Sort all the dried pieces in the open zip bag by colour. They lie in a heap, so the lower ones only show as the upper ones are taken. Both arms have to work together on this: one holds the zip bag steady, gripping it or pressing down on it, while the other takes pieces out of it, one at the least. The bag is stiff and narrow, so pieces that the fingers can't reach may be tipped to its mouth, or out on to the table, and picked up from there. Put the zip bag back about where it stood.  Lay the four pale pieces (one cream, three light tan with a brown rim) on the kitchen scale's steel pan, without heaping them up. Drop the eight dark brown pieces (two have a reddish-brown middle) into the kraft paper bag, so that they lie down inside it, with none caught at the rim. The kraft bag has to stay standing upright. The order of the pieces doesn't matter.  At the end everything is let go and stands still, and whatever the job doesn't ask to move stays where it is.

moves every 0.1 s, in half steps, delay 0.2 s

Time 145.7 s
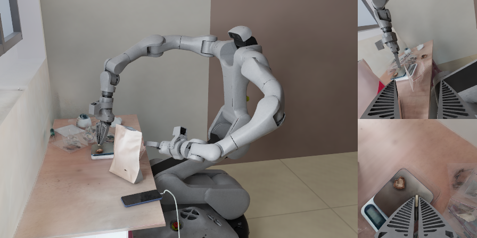C520 R395695698483596477420500560006e466586765 L469675649446532578580546537103e581603587 E500530

R498498495
hold
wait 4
R500500500499500502540
R500500500499500502540
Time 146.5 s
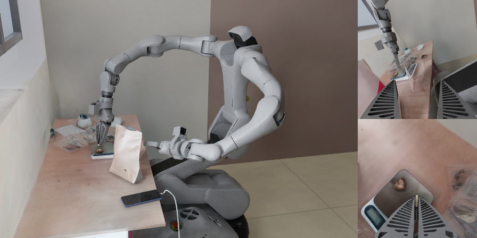C520 R394695698483596477420500559006e466586764 L469675649446532578580546537103e581603587 E500530

R501500503500502500525
R500498500500502500505
hold
hold
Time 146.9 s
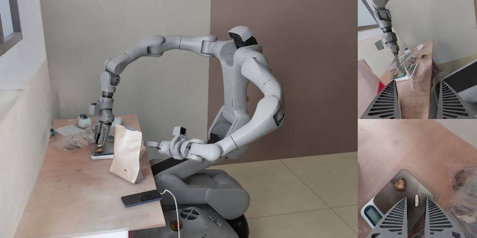C520 R394695698482596477420499560045e466586765 L469675649446532578580546537103e581603587 E500530

hold
hold
hold
R503476508500498500500
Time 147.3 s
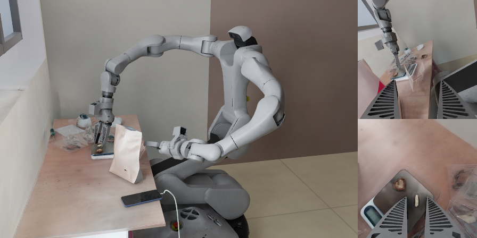C520 R394695698482596477420499560045e466585765 L469675649446532578580546537103e581603587 E500530

R508450514
R513448527502484501500
R518460537506470500500
R518478543508464501500
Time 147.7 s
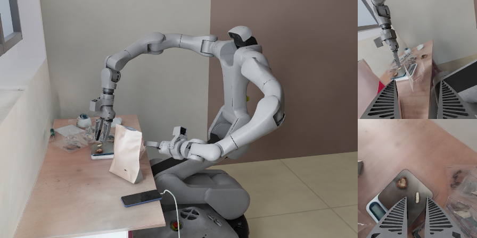C520 R396689699483596477418499557045e466582768 L469675649446532578580546537103e581603587 E500530

R514486535506464502500
R516492536506464500500
R517494534506464500500
R517494534506464500500e507490531
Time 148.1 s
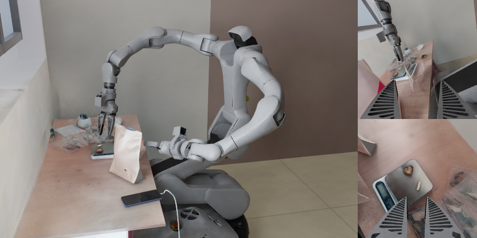C520 R400686707489597479407497536045e467575774 L469675649446532578580546537103e581603587 E500530

R519494535506464500500e507492531
R521496536504464500500
R520496538506464500500
R520496538506464500500
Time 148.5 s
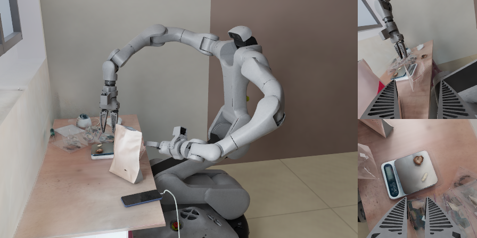C520 R404685714494598481401496511045e468573779 L469675649446532578580546537103e581603587 E500530

R522498538506462500500
R527508547506462500500
R531514553506464500500
R533522558507464498500
